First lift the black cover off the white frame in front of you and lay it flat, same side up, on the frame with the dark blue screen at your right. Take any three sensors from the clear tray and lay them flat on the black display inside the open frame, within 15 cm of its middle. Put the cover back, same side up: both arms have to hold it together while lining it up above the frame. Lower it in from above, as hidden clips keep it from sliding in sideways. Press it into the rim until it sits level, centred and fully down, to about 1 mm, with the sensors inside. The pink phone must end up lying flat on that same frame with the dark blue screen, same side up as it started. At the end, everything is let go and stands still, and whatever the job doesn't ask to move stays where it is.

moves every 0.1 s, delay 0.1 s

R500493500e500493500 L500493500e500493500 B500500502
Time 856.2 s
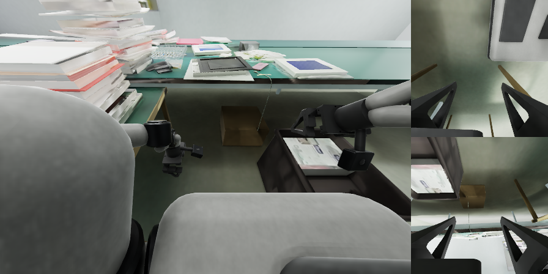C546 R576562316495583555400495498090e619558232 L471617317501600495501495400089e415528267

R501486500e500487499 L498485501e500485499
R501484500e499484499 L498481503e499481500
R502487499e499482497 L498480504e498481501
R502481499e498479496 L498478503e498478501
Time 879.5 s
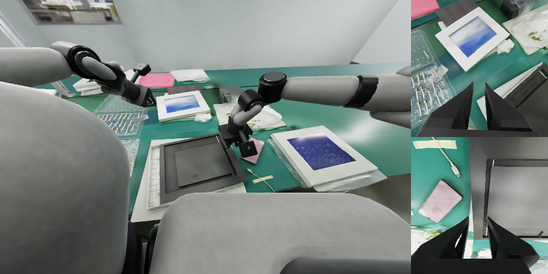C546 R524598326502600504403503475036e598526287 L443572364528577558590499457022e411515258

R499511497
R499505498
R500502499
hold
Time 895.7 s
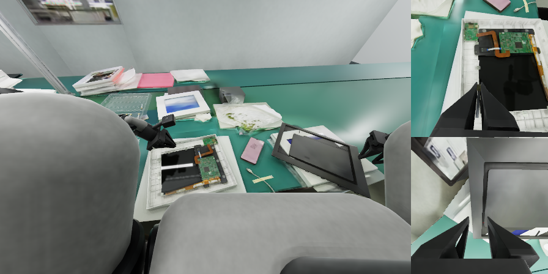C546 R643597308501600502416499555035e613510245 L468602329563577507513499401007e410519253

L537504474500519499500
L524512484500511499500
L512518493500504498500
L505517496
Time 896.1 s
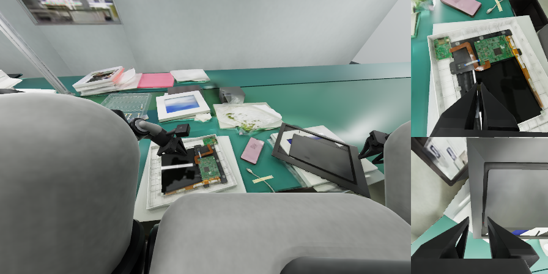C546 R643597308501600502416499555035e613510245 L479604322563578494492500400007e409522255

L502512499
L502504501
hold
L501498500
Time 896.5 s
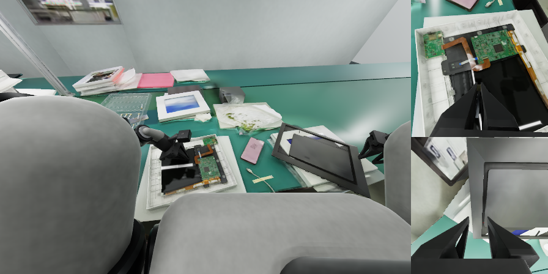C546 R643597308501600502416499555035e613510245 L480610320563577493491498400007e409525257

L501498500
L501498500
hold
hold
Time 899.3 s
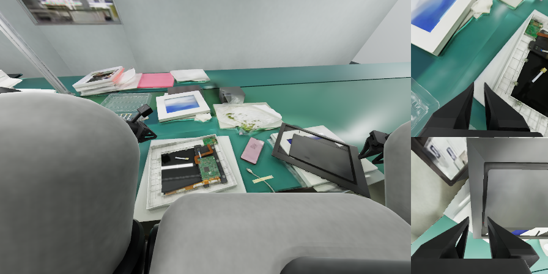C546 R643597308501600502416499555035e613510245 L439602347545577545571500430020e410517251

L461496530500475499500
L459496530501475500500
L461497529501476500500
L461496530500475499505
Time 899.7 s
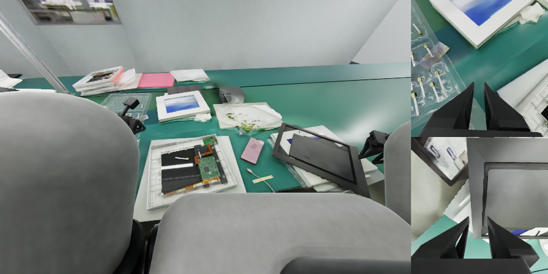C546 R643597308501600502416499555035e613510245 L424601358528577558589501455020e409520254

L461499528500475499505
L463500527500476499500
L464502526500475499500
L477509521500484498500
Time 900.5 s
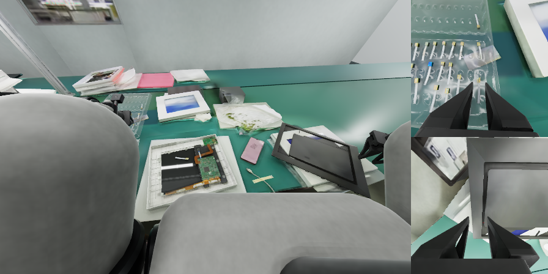C546 R643597308501600502416499555035e613510245 L400606375496576564600500506024e410533269

L499504505e504499506
L501499503
L503491507
L501492505
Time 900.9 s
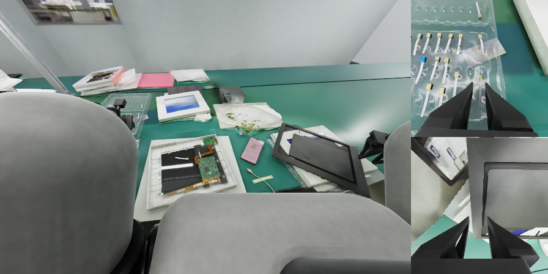C546 R643597308501600502416499555035e613510245 L399612375495578563600500507024e411534271

L501493504
L502494504
L502494504
L501494504
L501496502
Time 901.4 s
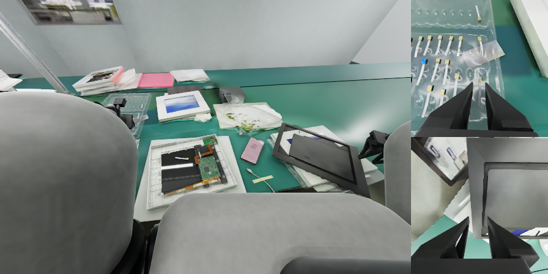C546 R643597308501600502416499555035e613510245 L399611375496577563600500507024e411534271

L500498501
hold
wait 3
L500500501
L499501503
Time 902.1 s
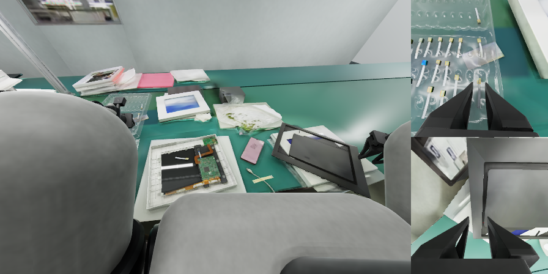C546 R643597308501600502416499555035e613510245 L399610376496577564600500507024e411534271

L499502504
L499503503
L500504503
L500504503
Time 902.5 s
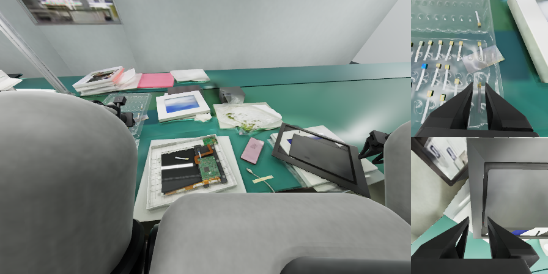C546 R643597308501600502416499555035e613510245 L399610378496576565600499507024e412535272

L500504501498501500500
L500505499
L500505499
L500505500
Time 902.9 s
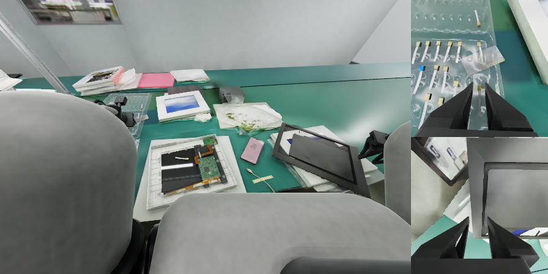C546 R643597308501600502416499555035e613510245 L399611379497577564600499506024e412536274

L500507499
L499508498
L500507497
L500507498
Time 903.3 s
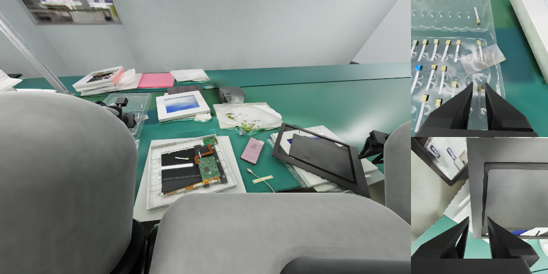C546 R643597308501600502416499555035e613510245 L399612379497577564600499506024e413537274

L500506499
L500508498
L500500500500500500500
L500500500
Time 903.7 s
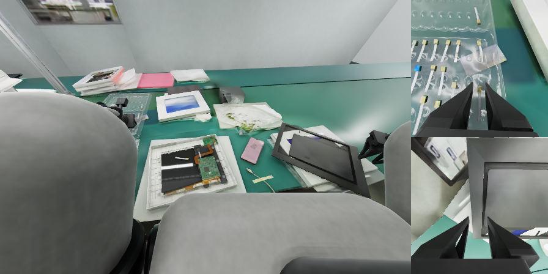C546 R643597308501600502416499555035e613510245 L399613380497576564600499506024e413538274

hold
hold
hold
L500500499500500500483
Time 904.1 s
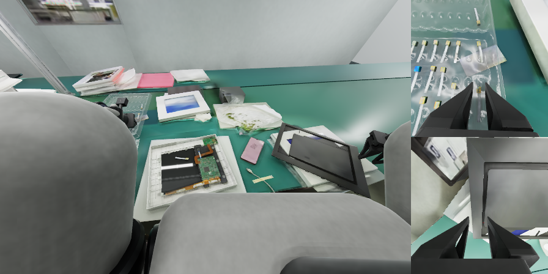C546 R643597308501600502416499555035e613510245 L399613380497576565600499506024e413538274

L500500499500500500483
L500500499500500500494
hold
hold
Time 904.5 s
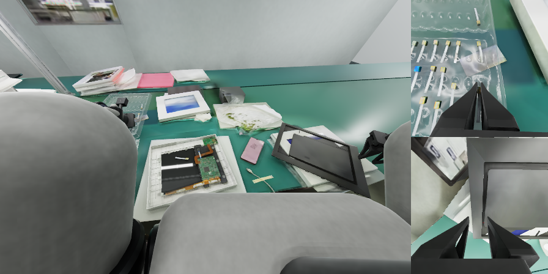C546 R643597308501600502416499555035e613510245 L399613380497576565600499506007e413538274

hold
L500501499500500500506
hold
hold
hold
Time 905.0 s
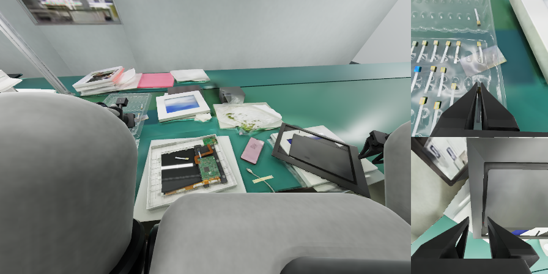C546 R643597308501600502416499555035e613510245 L399613380497576565600499506007e413537274

L500495499
L500490499
L503478500
L502468500
L509464495501506501500
L517468488501512501500
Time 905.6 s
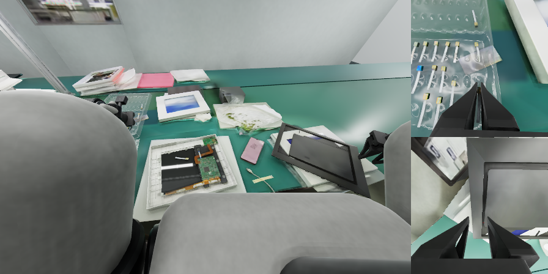C546 R643597308501600502416499555035e613510245 L401608379499577564600499504007e412534272

L530482475500519500500
L536491467500523501500
L539493464501525501500
L538490466501525501500
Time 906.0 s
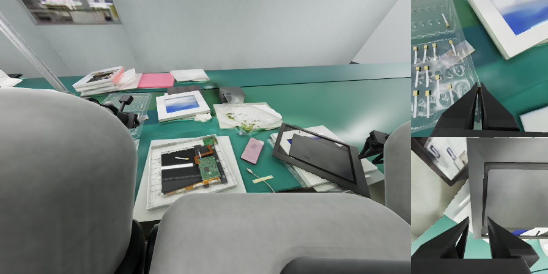C546 R643597308501600502416499555035e613510245 L415604368517577561597498476007e410526263

L538489467501525501500
L539490467501525500500
L540492466501525500500
L539493466501525501500
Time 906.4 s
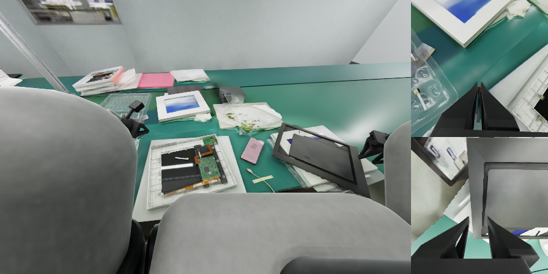C546 R643597308501600502416499555035e613510245 L432603353538577551582498442007e410519254

L540493466501526500500
L540492466501526500500
L540493465501525500500
L542494465501525500500
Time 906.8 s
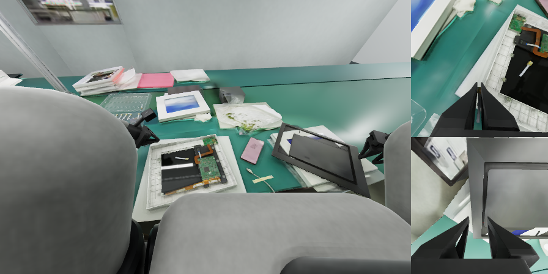C546 R643597308501600502416499555035e613510245 L449603339555577534555498416007e411516249

L541494465501525500500
L541494466501526500500
L541494466501526500500
L542494465501526500500
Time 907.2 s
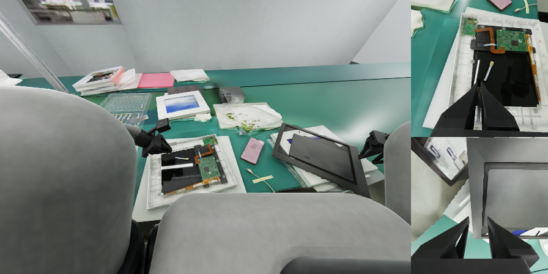C546 R643597308501600502416499555035e613510245 L463603325563577515526498403007e411515246

L537499470501522500500
L531504476501519500500
L518513487501511500500
L509519495500504499500
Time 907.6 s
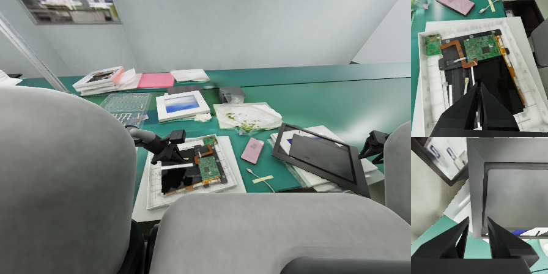C546 R643597308501600502416499555035e613510245 L477604313563577495493499400007e411516248

L502517499
L499512502
L500504503
L500501502
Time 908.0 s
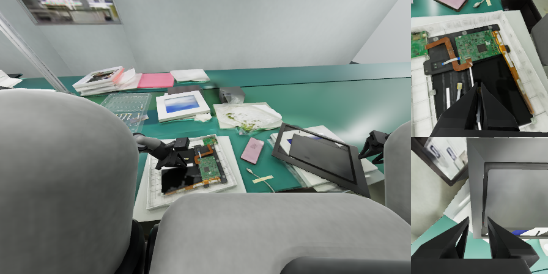C546 R643597308501600502416499555035e613510245 L479610311564577492491498400007e410520251

L499499502
L499499502
L499499502
L499498502
L499498502
L500498502
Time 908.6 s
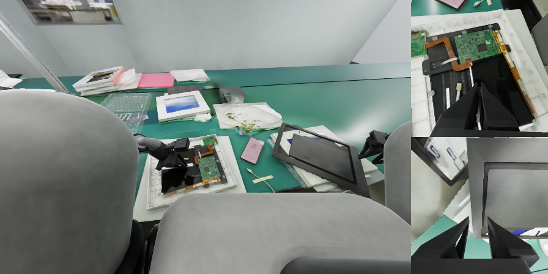C546 R643597308501600502416499555035e613510245 L479611311564577493491498400007e410520252

L500498501
L500498502501500500514
L500498502502500500514
L500497501501500500510
L500498500
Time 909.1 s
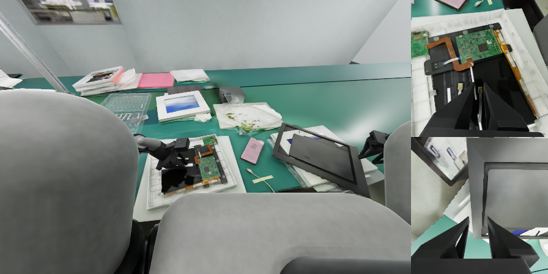C546 R643597308501600502416499555035e613510245 L479611312564577494491500400019e410520252

L500489499
L500481499
L495474504500497500500
L489472508500494500500
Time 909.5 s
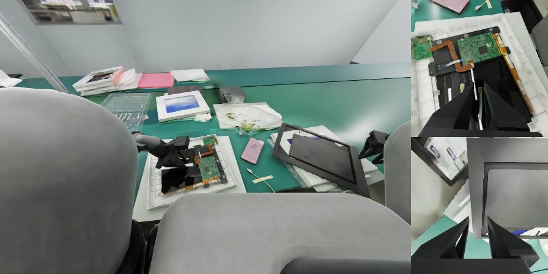C546 R643597308501600502416499555035e613510245 L479607312564576494491500400020e410519250

L473480518500485501500
L464488525500478500500
L456496529500474501500
L452497531500474501500
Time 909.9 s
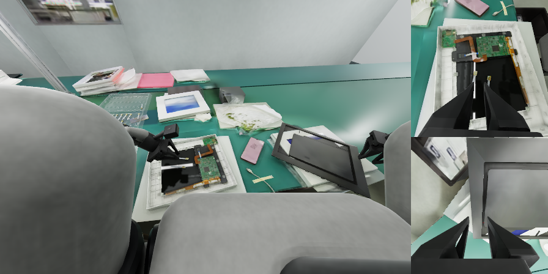C546 R643597308501600502416499555035e613510245 L469602319565576508513499401020e412514245

L454495531501475500500
L454496531501474501500
L455496530500474501500
L456496530500475500500
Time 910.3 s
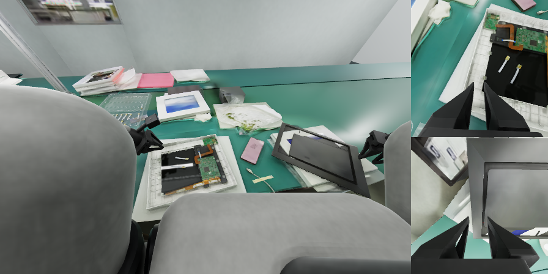C546 R643597308501600502416499555035e613510245 L451602332556576531548500412020e412513244

L455496530500475500500
L457496530500475499500
L460497530500475499500
L459498529500475499500
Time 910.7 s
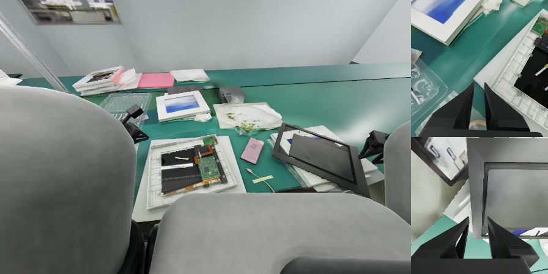C546 R643597308501600502416499555035e613510245 L431600344540576550577501436020e411514246

L459498529500476499500
L459499529500476499500
L460499529500475499505
L461499529500476499505
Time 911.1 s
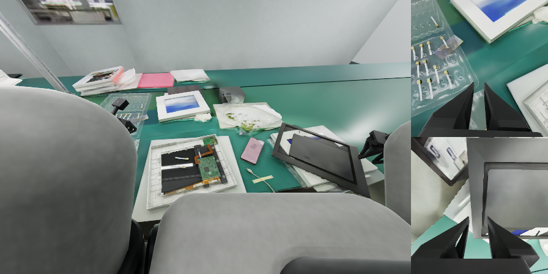C546 R643597308501600502416499555035e613510245 L413600356520576562595502468021e410518253

L462500529500476498500
L463501528500475498500
L476510521499484498500
L489517515499493498500
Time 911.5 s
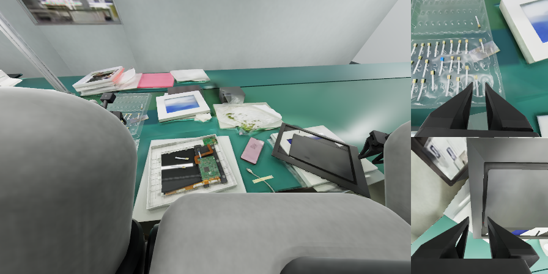C546 R643597308501600502416499555035e613510245 L397600367499576565600502500024e410524261

L498520508499498498500
L502518505
L502510504
L501504504
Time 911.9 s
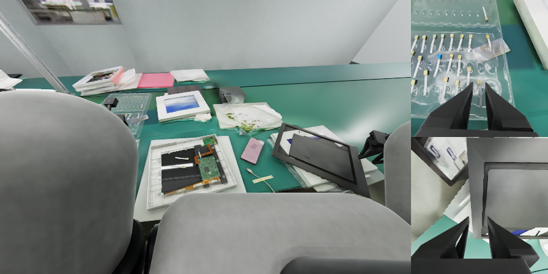C546 R643597308501600502416499555035e613510245 L394608370496577564600500506024e410530266

L500499503
L501497503
L501497502e503495502
L501497502
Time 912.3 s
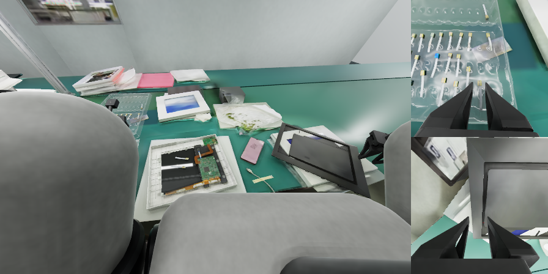C546 R643597308501600502416499555035e613510245 L394610371496577564600500506024e410531267

L502496502
L503490506
L502497501
hold
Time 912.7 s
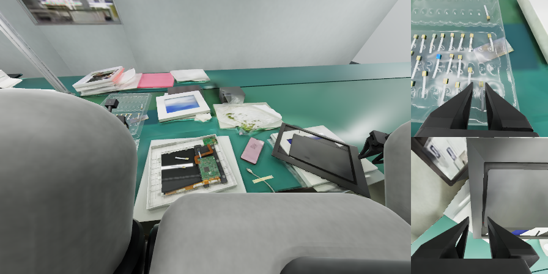C546 R643597308501600502416499555035e613510245 L393609371495576564600501507024e411530268

hold
hold
hold
hold
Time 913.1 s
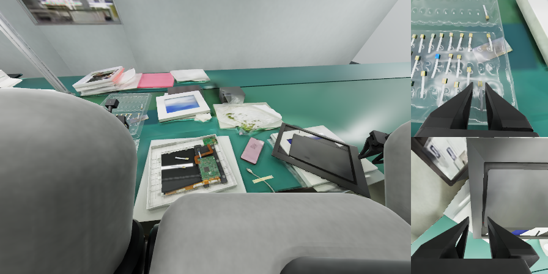C546 R643597308501600502416499555035e613510245 L393609371496577564600500506024e411530268

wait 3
L500501500
L500503501
L500504502
L500504502
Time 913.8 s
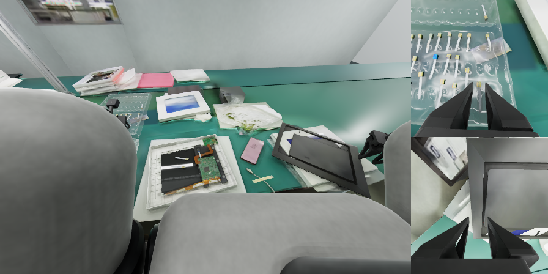C546 R643597308501600502416499555035e613510245 L394610372496577564600500506024e411531268

L499503502
L499503502
L498505500
L498506500
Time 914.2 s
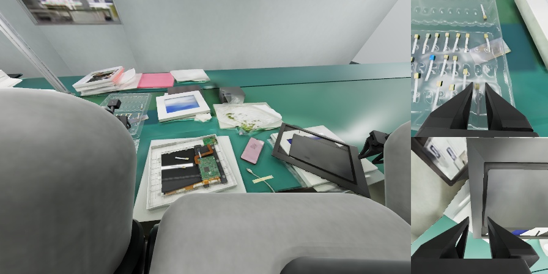C546 R643597308501600502416499555035e613510245 L395611372497576564600499506024e411531269

L497505500
L497505499
L497505499
L496505499
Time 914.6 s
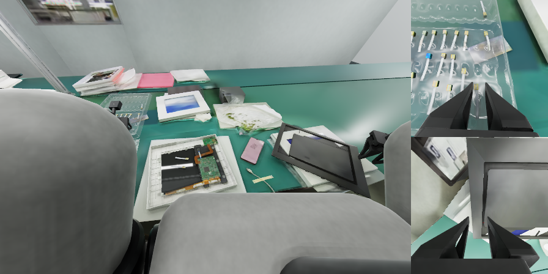C546 R643597308501600502416499555035e613510245 L395613373497576564600499506024e411532269

L497506499
L500500500500500500500
L500500500
hold
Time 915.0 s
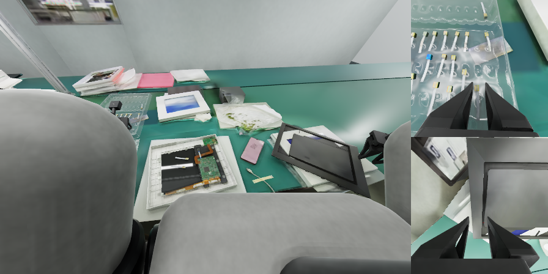C546 R643597308501600502416499555035e613510245 L395613373497576565600499506024e411533270

hold
L500501499500500500483
L500501499500500500483
L500501499500500500493
hold
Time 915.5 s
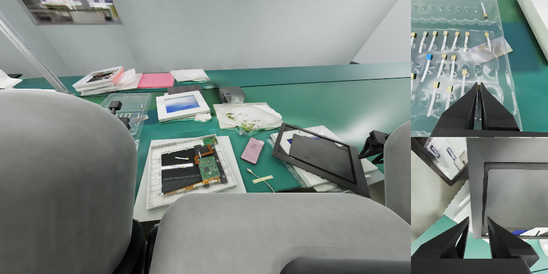C546 R643597308501600502416499555035e613510245 L395613373497576565600499506007e411533270

hold
hold
L499500499499500500506
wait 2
L501494500
L500489500
L500477500
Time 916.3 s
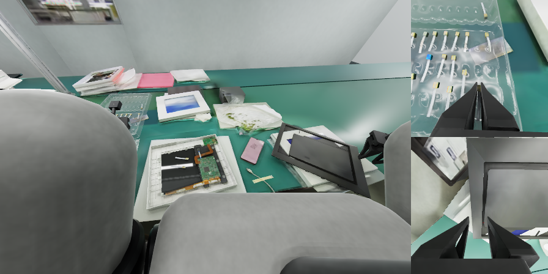C546 R643597308501600502416499555035e613510245 L395613373497576565600499506007e411533270

L502466501
L510463495502506501500
L515466488502510501500
L528481475501518501500
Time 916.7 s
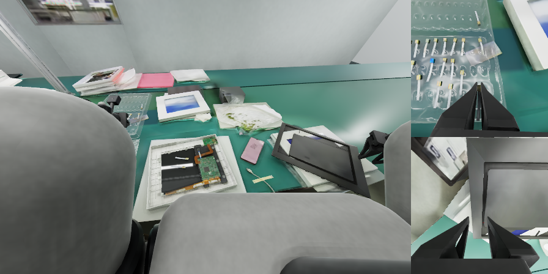C546 R643597308501600502416499555035e613510245 L399605371502576564600498500007e411528266

L536489468501523502500
L541492463501526501500
L540490465501525501500
L538489466502524501500
